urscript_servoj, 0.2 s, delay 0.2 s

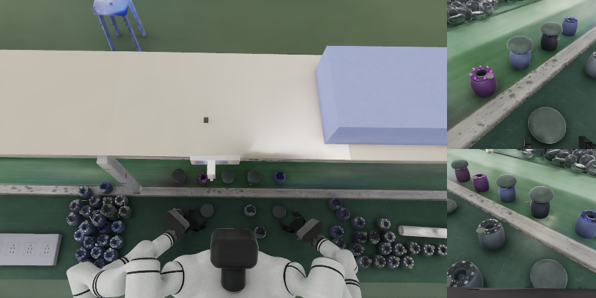R joints -32 98 -102 -90 -88 -43 90, 221 -259 44, 56 43 -71, 61 -79 0, 65. L joints 7 -82 155 101 36 -11 -68, 224 133 42, 51 -49 -71, -70 -72 -1, 65. Camera 34 37 1360, 36 -1 -93, 1 -100 1
servoj([-0.5658, 1.7127, -1.7716, -1.5762, -1.5310, -0.7527, 1.5716]) # right
rq_move(2) # right
servoj([0.1197, -1.4328, 2.6966, 1.7697, 0.6231, -0.1901, -1.1923]) # left
rq_move(4) # left

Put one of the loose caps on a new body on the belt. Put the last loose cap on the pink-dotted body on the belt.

servoj([-0.5465, 1.7284, -1.7805, -1.5870, -1.5754, -0.7384, 1.6232]) # right
rq_move(0) # right
servoj([0.0750, -1.4516, 2.7153, 1.7682, 0.5968, -0.2281, -1.1956]) # left
rq_move(0) # left
